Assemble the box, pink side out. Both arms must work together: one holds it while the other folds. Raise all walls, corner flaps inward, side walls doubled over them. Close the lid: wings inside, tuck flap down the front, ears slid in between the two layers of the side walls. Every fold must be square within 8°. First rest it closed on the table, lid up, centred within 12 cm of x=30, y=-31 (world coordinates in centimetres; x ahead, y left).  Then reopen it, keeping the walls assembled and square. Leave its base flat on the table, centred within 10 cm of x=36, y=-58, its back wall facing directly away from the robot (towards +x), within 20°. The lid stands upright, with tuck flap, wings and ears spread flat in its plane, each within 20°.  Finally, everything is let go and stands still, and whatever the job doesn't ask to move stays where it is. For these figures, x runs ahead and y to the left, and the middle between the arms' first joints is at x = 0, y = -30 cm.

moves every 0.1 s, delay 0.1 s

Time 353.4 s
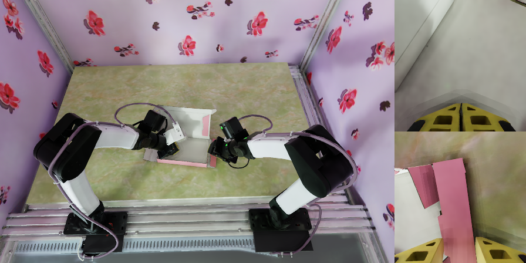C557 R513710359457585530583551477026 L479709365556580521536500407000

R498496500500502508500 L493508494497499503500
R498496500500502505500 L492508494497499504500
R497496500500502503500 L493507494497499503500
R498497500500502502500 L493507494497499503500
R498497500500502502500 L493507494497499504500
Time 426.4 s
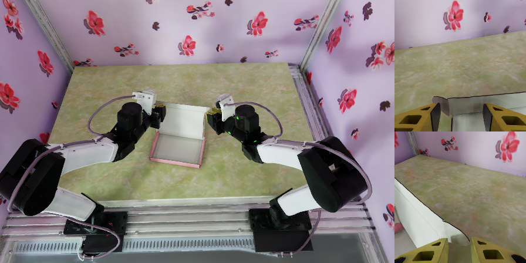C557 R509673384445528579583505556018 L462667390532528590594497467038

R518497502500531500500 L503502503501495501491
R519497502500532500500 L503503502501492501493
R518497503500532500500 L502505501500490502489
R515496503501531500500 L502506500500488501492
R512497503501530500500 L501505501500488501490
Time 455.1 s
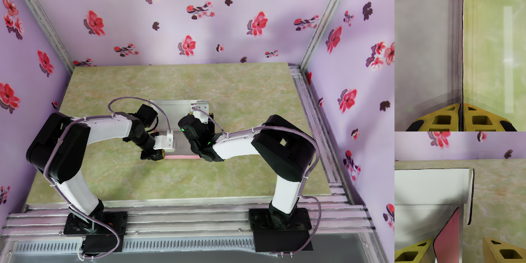C557 R501683389505534594600497496036 L466707355542591495500494400001

R505497499501502502494
R505497499501502501492
R505497498501503501495
R505497499501504501490
R505497499501505501492
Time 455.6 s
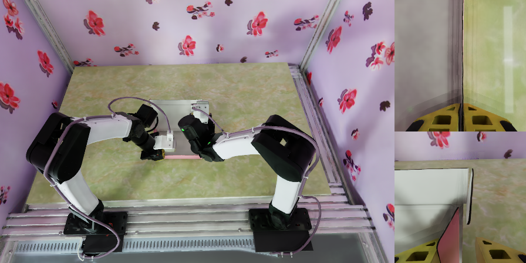C557 R501683389505534594600498495023 L466707355542591495500494400001

R504497499501504500490
R501497500501504500494
R499496500501503500494
R498496500
R497498500
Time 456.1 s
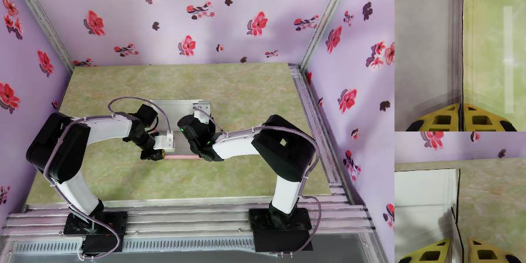C557 R502682388509533594600498491009 L466707355542591495500494400001

R497499501
R497499501501501499492
R497500501500501499492
hold
R499502501
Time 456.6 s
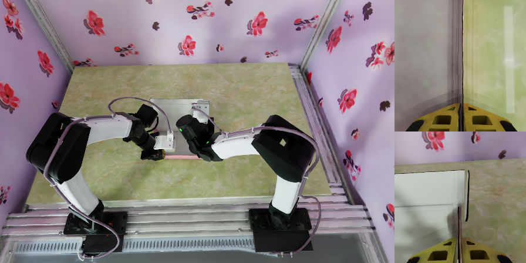C557 R501682388509533594600499491001 L466707355542590495499495400001

R499502501
R499502501
hold
hold
hold
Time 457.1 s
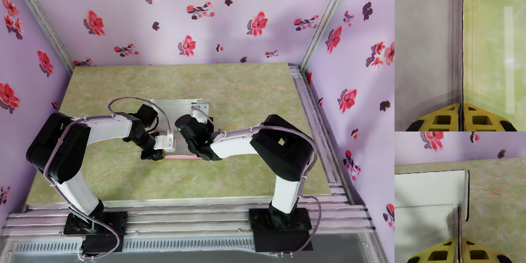C557 R501682389510533594599499490001 L466707355542590495499495400002

hold
R501500500500500500514
R501500500500500500506
hold
hold
hold
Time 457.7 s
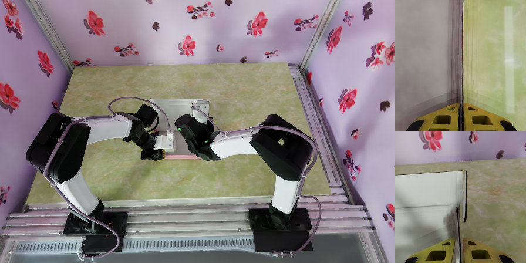C557 R502682389511533594599498489003 L466707355542590495499495400002

hold
hold
R499501499500499500507
R499501499500499500507
hold
hold
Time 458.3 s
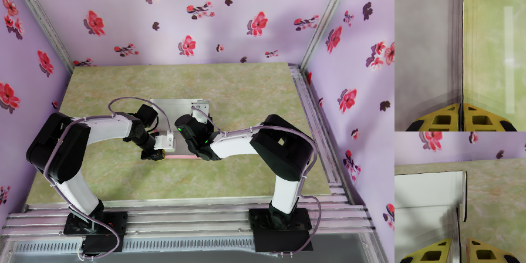C557 R502682389511533594599498489009 L466707355542590495499495400002

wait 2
R499500500500499500510
R499500500500499500510
R500497500500499501512
R500494500500499501507
R501489500500498501505
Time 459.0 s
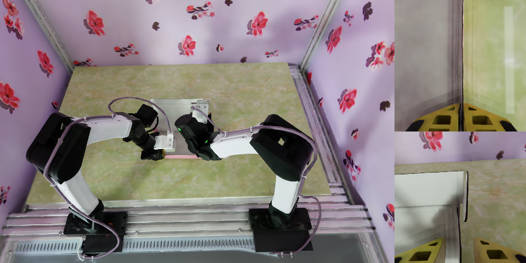C557 R502682389511533594599497489023 L466707355542590495499495400002

R501483500
R502476501500497502500
R503469501501497502500
R504466502501497503500
R504466503501498502500
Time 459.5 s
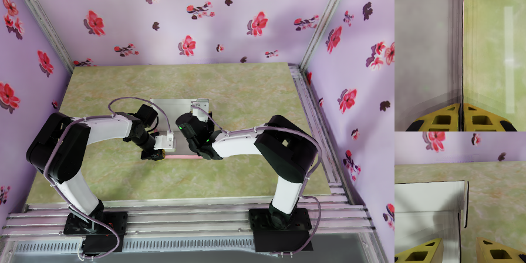C557 R502679389509533594600497492026 L466707355542590495499495400002

R503472504
R501476505
R500479504500498502500
R500481504501498503500
R499480503501499504500
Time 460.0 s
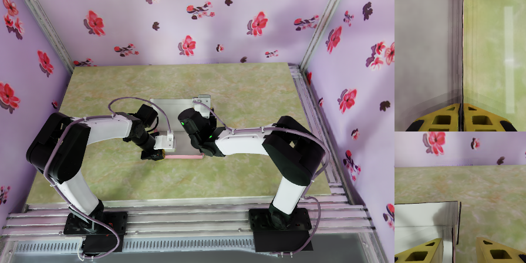C557 R503676389508534594600495493026 L466707355542590495499495400002

R499479503502499504500
R499479502502499504500
R499479502502499504500
R499481502502500504500
R499488502501500502488
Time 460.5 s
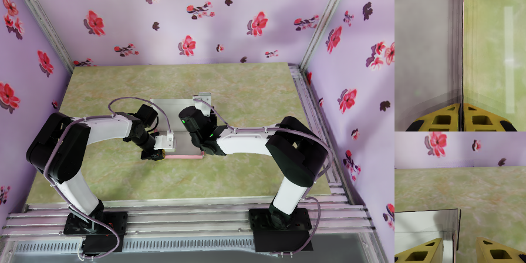C557 R503671390507533594600498494026 L466707355542590495499495400002

R500498500500500500488
R501504499499500499494
R501504499
R501503500
R501503500
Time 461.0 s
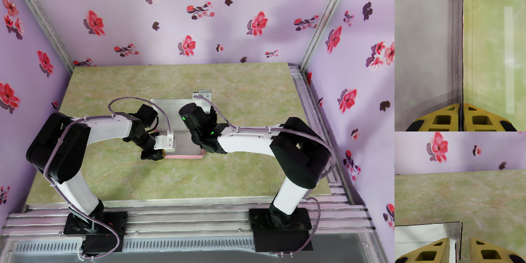C557 R502670390506533594600499494015 L466707355542590495499495400002

R501503500500500500493
R500503500500500500493
R500503499
R500502499
R500502499
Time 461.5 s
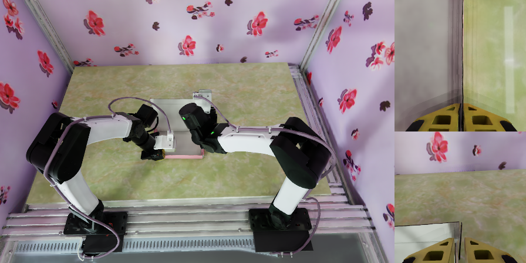C557 R502670390506533594600499494006 L466707355542590495499495400002

R500502499
R500502499500500500494
R500502499500500500494
hold
hold
hold
